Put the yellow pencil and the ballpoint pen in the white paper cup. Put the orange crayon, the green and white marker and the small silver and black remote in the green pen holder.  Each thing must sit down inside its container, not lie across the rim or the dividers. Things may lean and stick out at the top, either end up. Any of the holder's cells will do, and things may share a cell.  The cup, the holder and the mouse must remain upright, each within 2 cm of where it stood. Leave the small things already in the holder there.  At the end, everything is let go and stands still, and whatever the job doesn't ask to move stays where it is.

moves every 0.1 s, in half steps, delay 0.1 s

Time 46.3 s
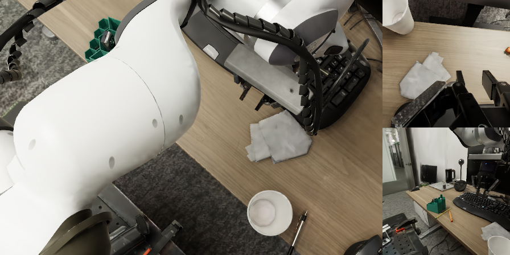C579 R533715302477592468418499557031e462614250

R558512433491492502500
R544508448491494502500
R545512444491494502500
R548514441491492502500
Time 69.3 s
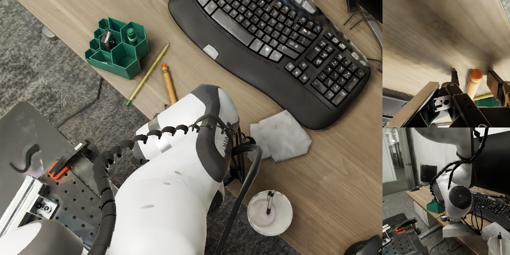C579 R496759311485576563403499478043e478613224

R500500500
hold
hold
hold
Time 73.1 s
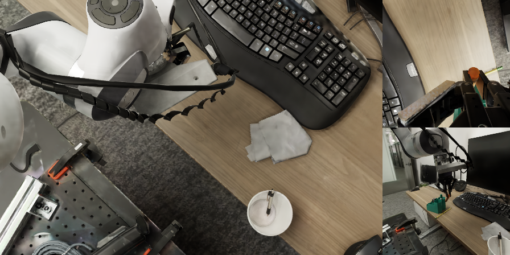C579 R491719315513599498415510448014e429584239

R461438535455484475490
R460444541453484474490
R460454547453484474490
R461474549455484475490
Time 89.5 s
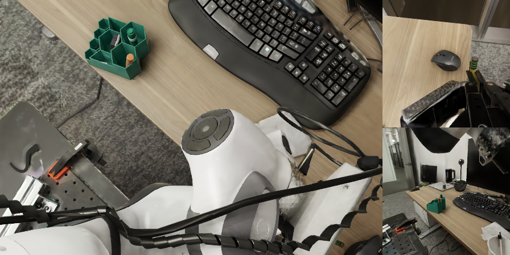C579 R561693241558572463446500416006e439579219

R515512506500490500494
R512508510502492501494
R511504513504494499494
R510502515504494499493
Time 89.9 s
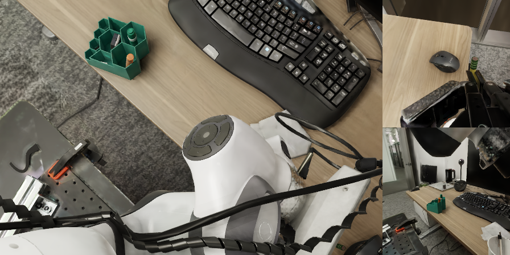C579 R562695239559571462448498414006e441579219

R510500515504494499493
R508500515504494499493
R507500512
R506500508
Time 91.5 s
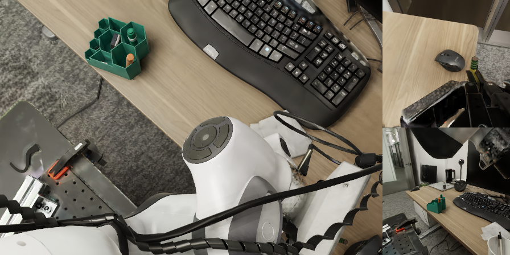C579 R563696242561572466451499413006e442580221

R465586515
R462594516
R462594518
R464588519
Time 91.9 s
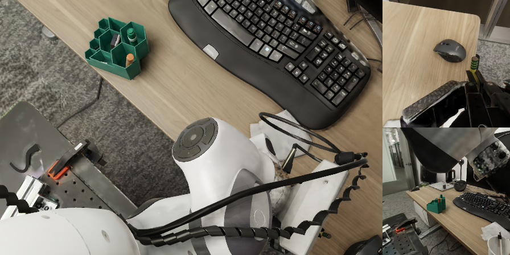C579 R559707243561572466452499412006e445583225

R468576516
R473564513
R483544510
R488530507
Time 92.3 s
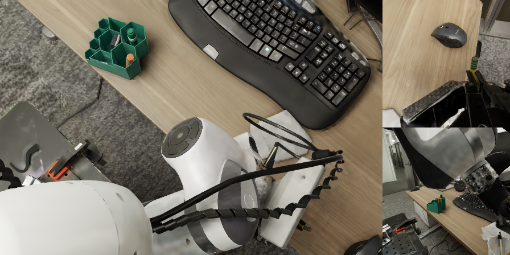C579 R554719246560572465451499413006e448587231

R494514507501502498527
R498504506501502498527
R501498504501502498526
R501498504501502496517
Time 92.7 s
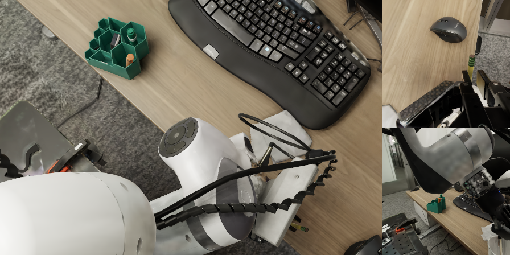C579 R553722246560572465451498413021e448589233

R499498504501502498508
hold
hold
hold
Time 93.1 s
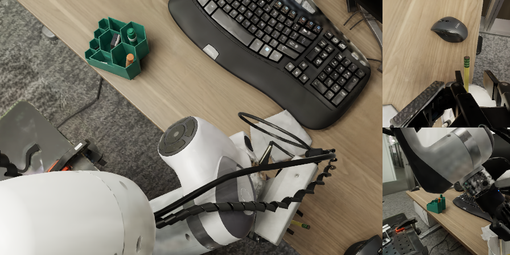C579 R553722247560572466451499413034e448589234

R501498496
R502498494
R501498496
hold
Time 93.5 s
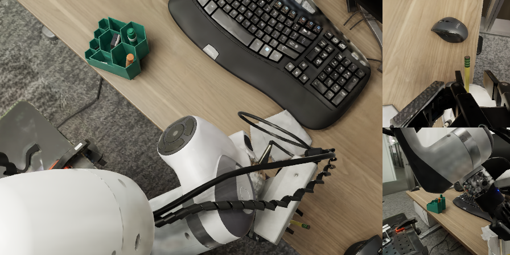C579 R553722247560572465451499413034e448589234

R498486499
R498474499
R491446502
R482422505
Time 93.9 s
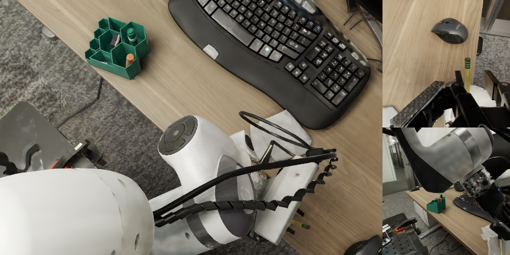C579 R553721247560572465450500413034e447588233

R465392513
R448372516
R439372512
R433378508500498506500
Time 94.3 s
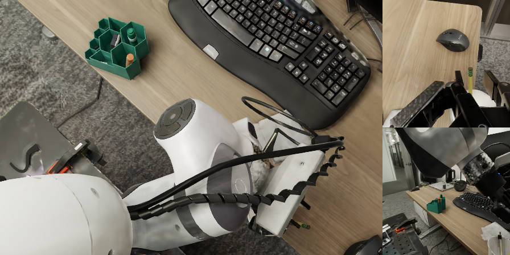C579 R553711250562570464449501414034e443584230

R444416499500496506500
R455450491500496506500
R466478486498496508500
R473492486496498507500
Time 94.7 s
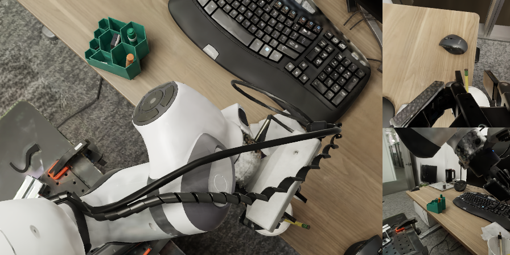C579 R548696252562571466450502414034e435578220

R478496490496498505500
R481494493496498505500
R485492494
R489490495
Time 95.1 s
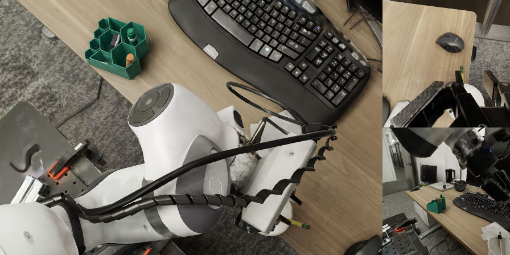C579 R546697251561571465450500413034e434577218

R495492496
R499496496
hold
hold
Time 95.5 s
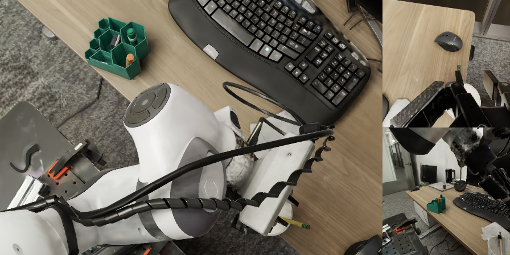C579 R545695251560572465451499413034e433576216

R501504502
R503504503
R503504503
R503504503
R504504501
R504504501
R504504501
R504504501
R503502503
R503502503
R503500503
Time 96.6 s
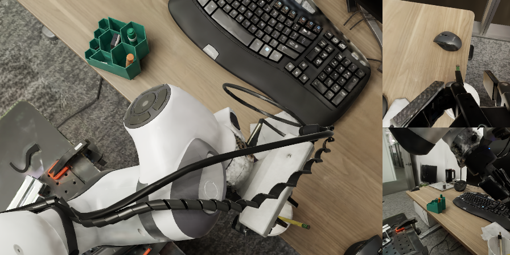C579 R545696250560572465451499413034e433576216

R503500503
R503498503
R503498503
R503500503
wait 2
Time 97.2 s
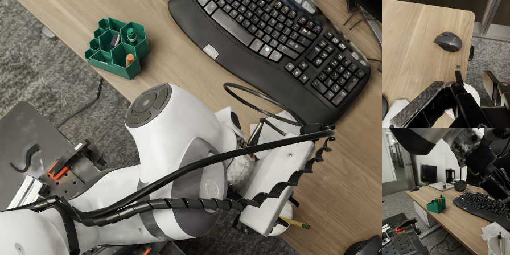C579 R545695251560572465451499413034e434576217

hold
hold
hold
hold
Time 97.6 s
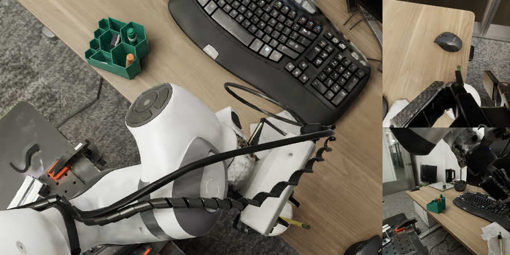C579 R545696251560572465450499413034e434576217

hold
hold
hold
hold
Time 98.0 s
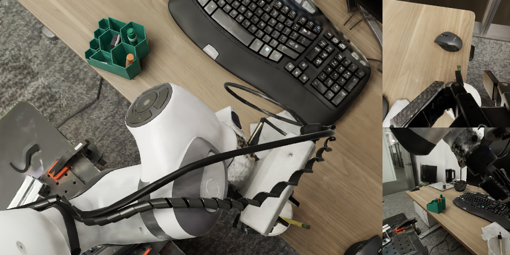C579 R545696251560572465450499413034e434576217

hold
hold
hold
hold
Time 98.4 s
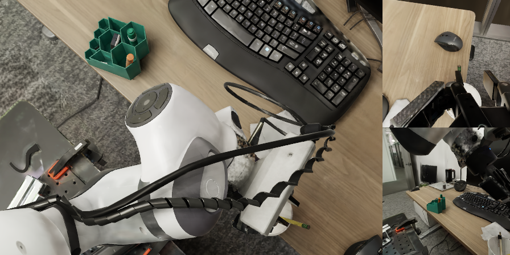C579 R545696251560572465450499413034e434576217

done
